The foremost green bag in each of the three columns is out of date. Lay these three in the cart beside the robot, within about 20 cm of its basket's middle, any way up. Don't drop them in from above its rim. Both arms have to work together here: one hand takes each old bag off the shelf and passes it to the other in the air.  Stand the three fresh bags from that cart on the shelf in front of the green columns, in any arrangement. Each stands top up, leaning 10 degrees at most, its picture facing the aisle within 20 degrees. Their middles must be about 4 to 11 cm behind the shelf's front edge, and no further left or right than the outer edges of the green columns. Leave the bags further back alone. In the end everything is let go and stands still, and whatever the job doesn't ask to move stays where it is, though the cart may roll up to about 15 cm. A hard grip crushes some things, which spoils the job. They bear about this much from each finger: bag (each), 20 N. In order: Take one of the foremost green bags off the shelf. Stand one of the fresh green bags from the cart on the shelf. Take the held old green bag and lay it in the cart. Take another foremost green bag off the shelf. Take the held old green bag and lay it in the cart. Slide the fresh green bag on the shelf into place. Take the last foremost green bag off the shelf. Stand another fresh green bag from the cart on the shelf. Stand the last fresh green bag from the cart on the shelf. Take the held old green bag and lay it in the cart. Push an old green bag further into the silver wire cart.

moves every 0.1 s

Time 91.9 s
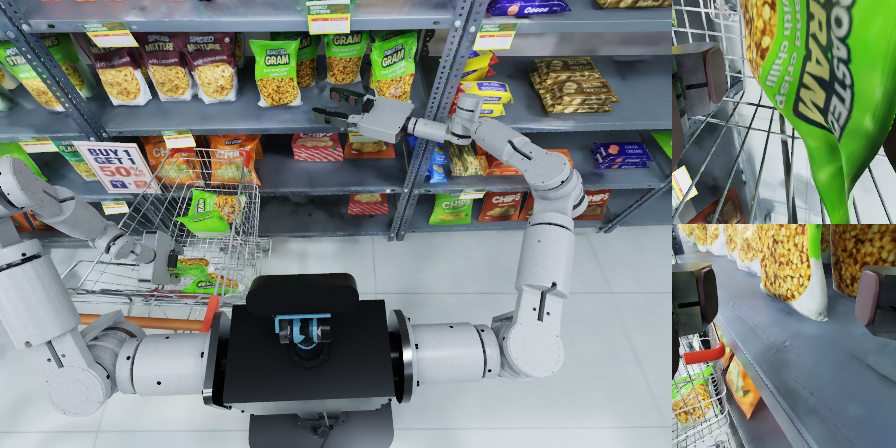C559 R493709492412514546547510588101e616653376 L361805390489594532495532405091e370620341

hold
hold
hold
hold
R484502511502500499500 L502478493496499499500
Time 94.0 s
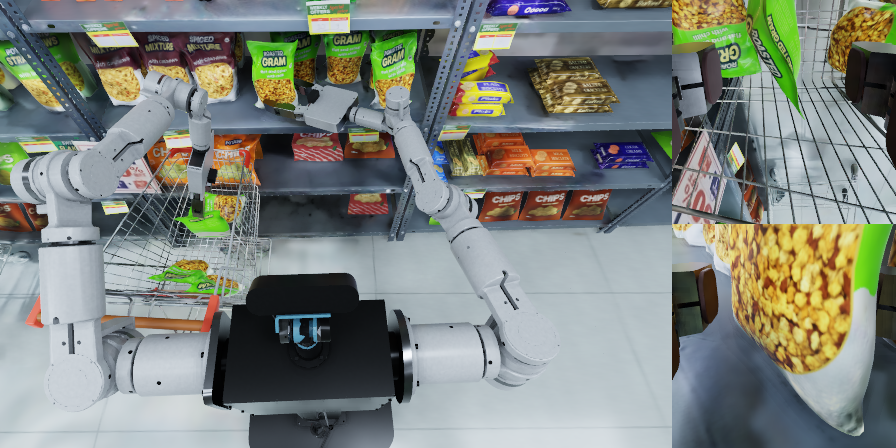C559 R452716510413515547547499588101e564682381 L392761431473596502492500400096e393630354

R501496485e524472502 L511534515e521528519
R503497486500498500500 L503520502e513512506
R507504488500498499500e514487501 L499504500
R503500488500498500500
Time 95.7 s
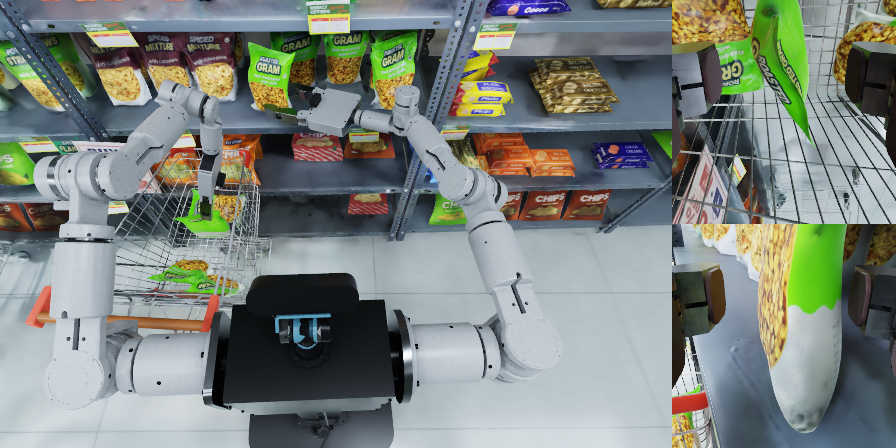C559 R452712501410513542542500591088e574671382 L394768431473596501492499400096e398635358

R494501510500501500493
R495501508500501500487
R496501506500500500487
R498501503500500500487
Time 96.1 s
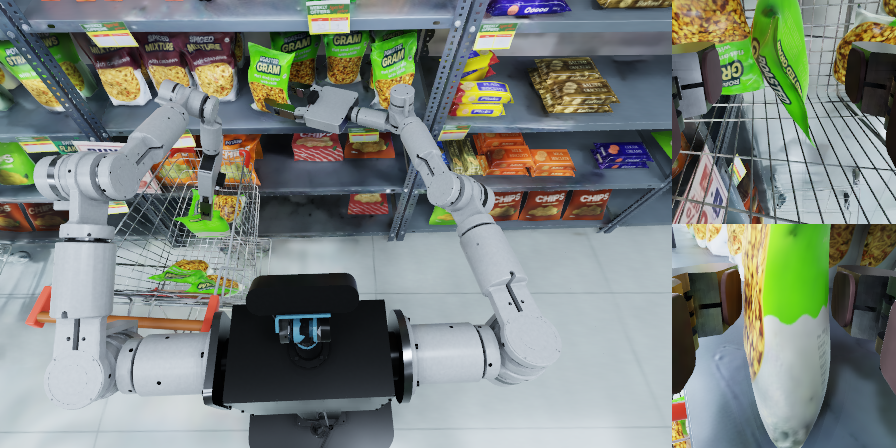C559 R450713505411513543543500590064e569676382 L394768431473596501492499400096e398635358

R499501500500500500487
R500500500500500500487
R500500500500500500487
R506501496500499500496
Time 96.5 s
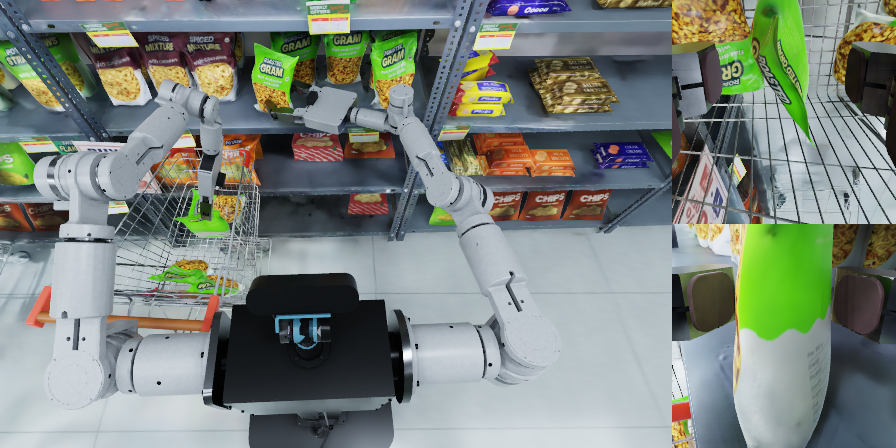C559 R450713504410513542543500590038e569676382 L394768431473596501492499400096e398635358

R512500493500498500491
R515500493500497500506
R515500492
R515500492500498500506
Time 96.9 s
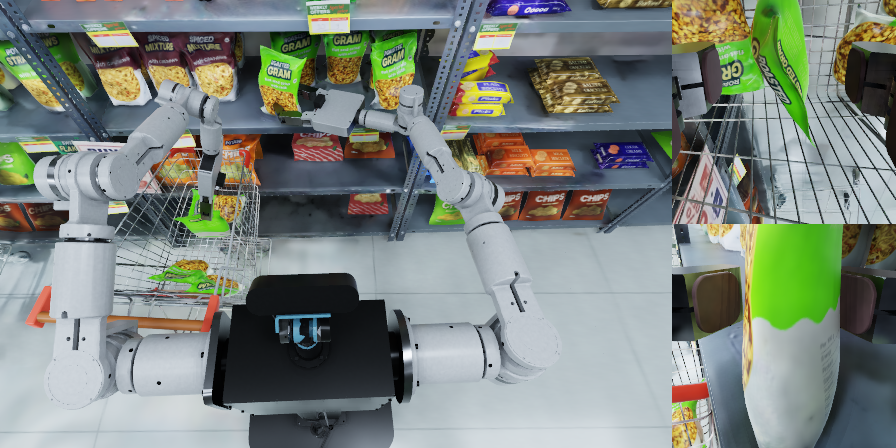C559 R456714500409514539539500592032e575674383 L394768431473596501492499400096e398635358

R515499492500497500500e510500501
R515500493500497500507
R515501493500497499500
R509500497
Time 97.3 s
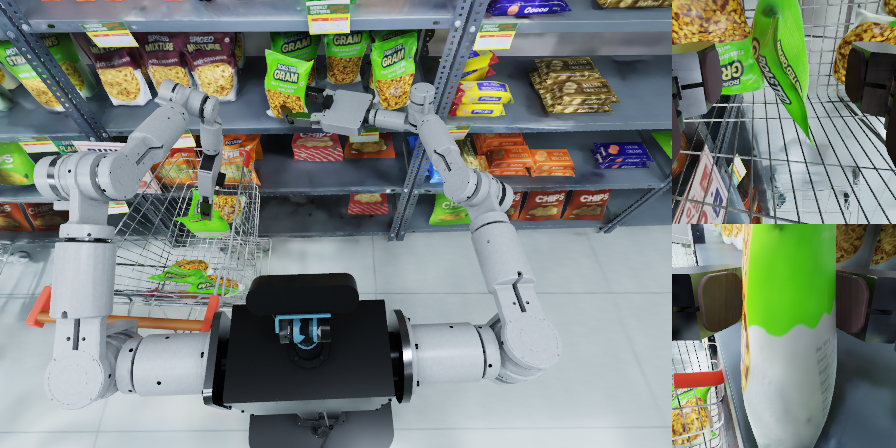C559 R462713497407513535535500594034e578673383 L394768431473596501492499400096e398635358

R503501500500500500506
hold
R500500500500500500507
hold
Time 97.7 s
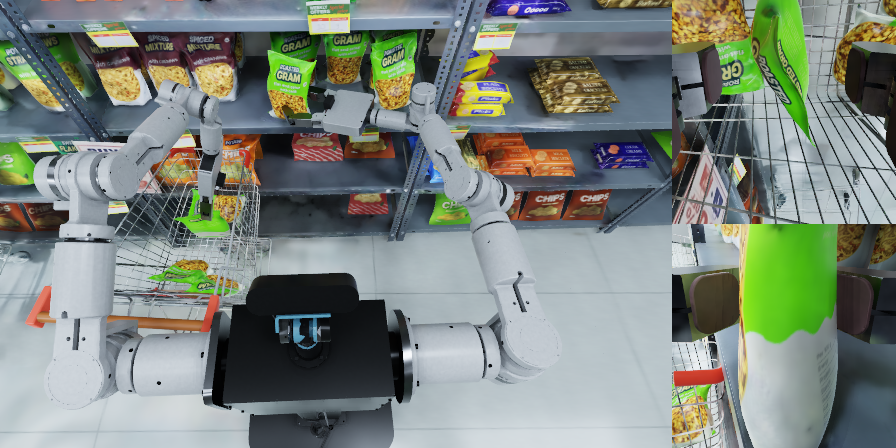C559 R462713497407513535535500594032e579673383 L394768431473596501492499400096e398635358

hold
R500500500500500500505
hold
R500500500500500500508
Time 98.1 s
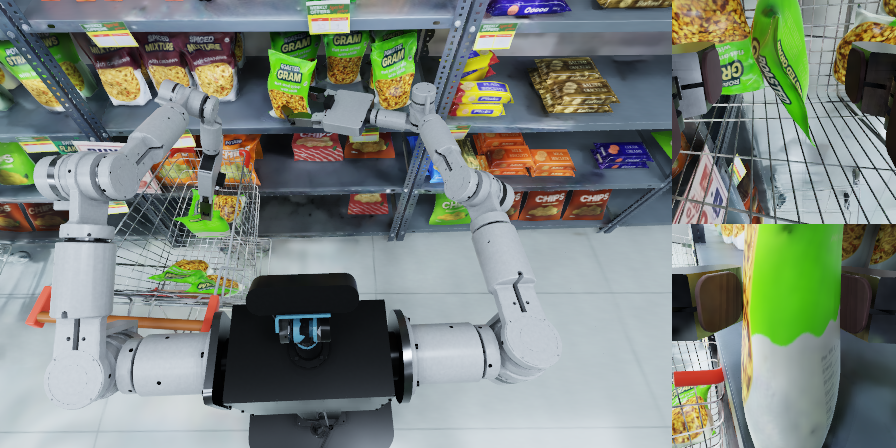C559 R462713497407513535535500594033e579673383 L394768431473596501492499400096e398635358

hold
hold
R500500500500500500505
hold
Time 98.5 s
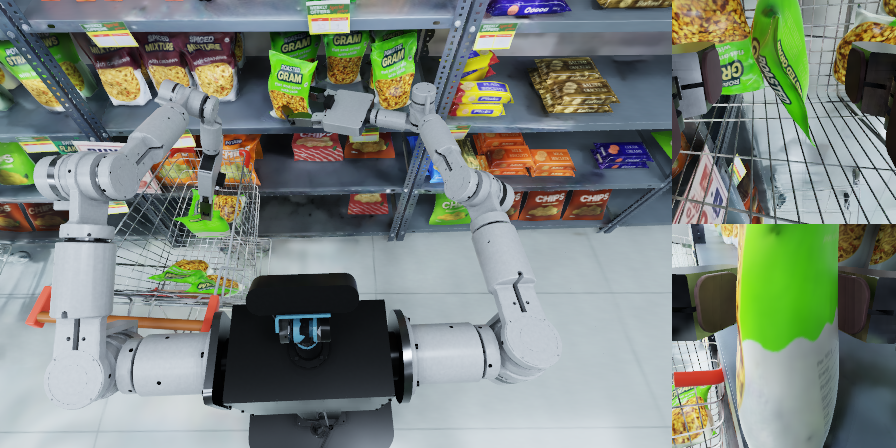C559 R462713497407513535535500594034e579673383 L394768431473596501492499400096e398635358

R500500500500500500507
hold
hold
R500500500500500500505
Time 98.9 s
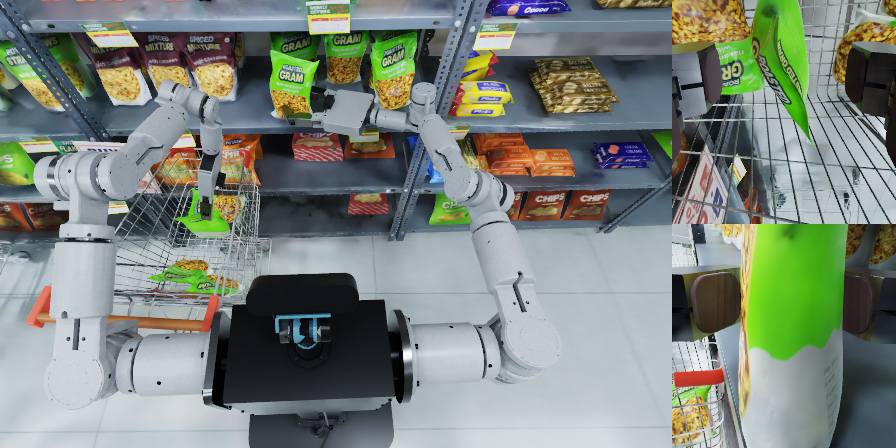C559 R462713497407513535535500594032e579673383 L394768431473596501492499400096e398635358

hold
R500500500500500500507
hold
R500500500500500500506
